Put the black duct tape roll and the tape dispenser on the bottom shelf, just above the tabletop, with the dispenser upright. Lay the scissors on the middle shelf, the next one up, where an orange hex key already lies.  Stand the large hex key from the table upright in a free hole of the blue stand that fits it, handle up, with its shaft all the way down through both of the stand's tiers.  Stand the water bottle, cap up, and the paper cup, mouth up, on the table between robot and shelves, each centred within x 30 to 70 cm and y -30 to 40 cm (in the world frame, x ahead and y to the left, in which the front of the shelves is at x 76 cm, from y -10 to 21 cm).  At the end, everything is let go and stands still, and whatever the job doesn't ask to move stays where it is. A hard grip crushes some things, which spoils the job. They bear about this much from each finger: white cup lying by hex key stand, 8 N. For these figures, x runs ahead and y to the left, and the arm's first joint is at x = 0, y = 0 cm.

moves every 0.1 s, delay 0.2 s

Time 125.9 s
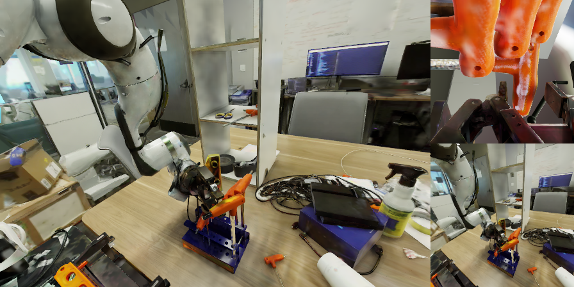C526 R502577327554491417500401510044e445480333

R485463519508507498500
R487460514511510498500
R491462507515513498500
R494466501518515497500
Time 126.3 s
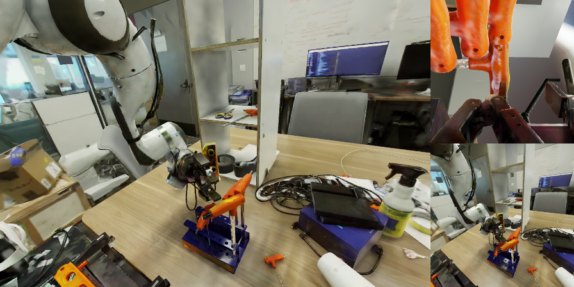C526 R500567334551496414497400504044e443475330

R497472496521517497500
R500478493524518496500
R501483492526518495500
R501486493527518494500
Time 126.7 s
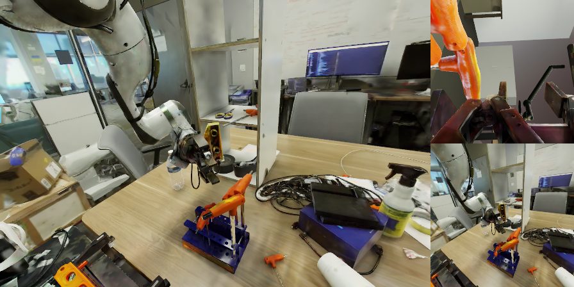C526 R501558334539510409495401487044e443466324

R500486494527518494500
R499486495527518493500
R499486495526518493500
R498486495526518493500
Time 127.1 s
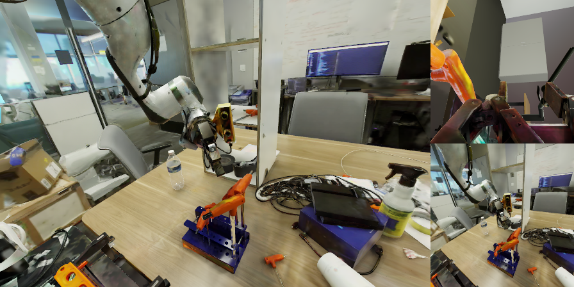C526 R504553332525531408487407465044e444458315

R497487494526518494531
R497487494527518494531
R497487494527518493529
R497486495526518493520
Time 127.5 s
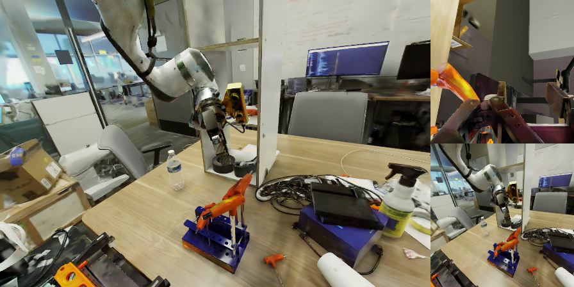C526 R507548331513551415477418447059e443451306

R496486495526518493512
R496486496526518494500
R496486497526519494500
R496486497526519494500
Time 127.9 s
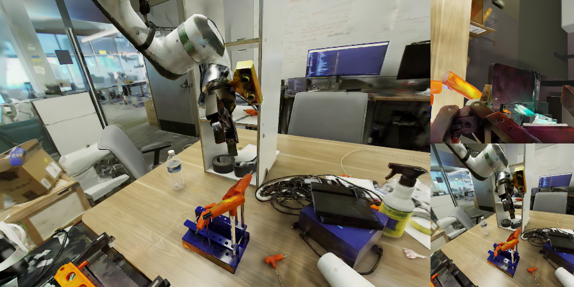C526 R509544330505567426466431436076e441445297

R497486498526519494500
R497486499526519494500
R497486499527519494500
R497485500527519494500
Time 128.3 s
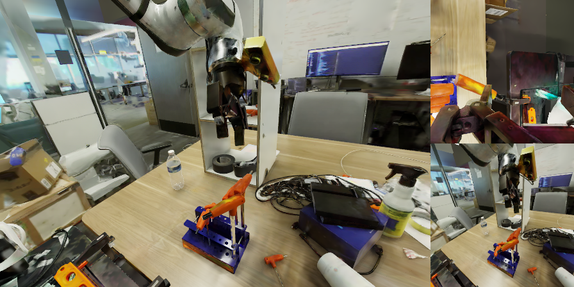C526 R511539328498582443453449428076e436440286

R497485500526520494500
R497484500526520494500
R497484501526520495500
R498484502526519495500
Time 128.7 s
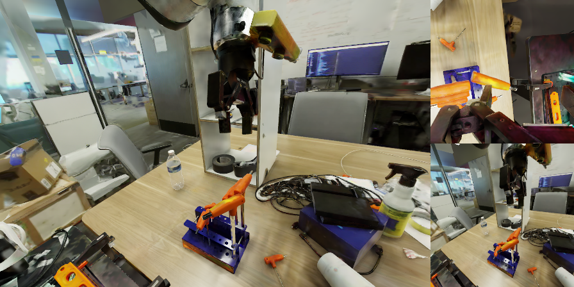C526 R514534327496593464439469427076e429437277

R498485502524518496500
R498487503523517496500
R497489504520515497500
R497490505518514497500
